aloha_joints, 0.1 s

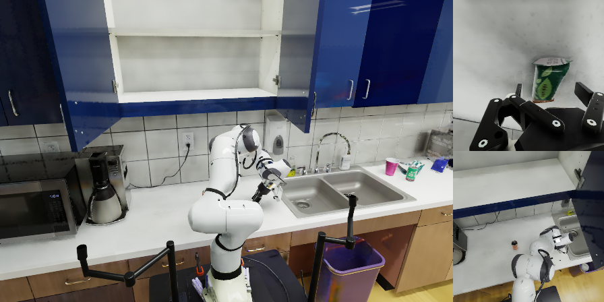R joints -14 48 -30 -100 65 116 -141, 547 -311 18, 29 47 -83, -85 53 0, 87. Camera -732 202 886, 90 -25 -36, -27 -96 0
[-0.242, 0.831, -0.529, -1.738, 1.139, 2.020, -2.464, 1.00]

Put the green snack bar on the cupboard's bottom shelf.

[-0.243, 0.831, -0.529, -1.738, 1.139, 2.020, -2.464, 0.95]
